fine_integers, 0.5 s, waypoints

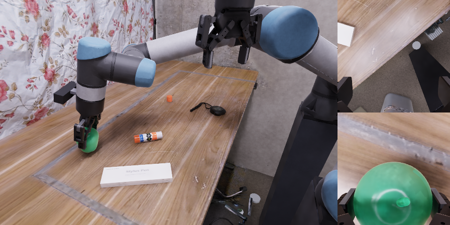R 705 356 55, 24 9 -97, 35 -94 0, 67. L 334 247 309, 0 1 -100, -66 -75 -1, 85. Camera 253 705 436, 38 -78 -49, -90 -44 0
70548,35584,5516,-30229,-5483,-3988,6744,33448,24705,30876,-29294,11060,-2,8496

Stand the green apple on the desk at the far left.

70382,35506,4381,-30260,-5483,-3905,2740,33453,24703,30881,-29294,11060,-5,8498
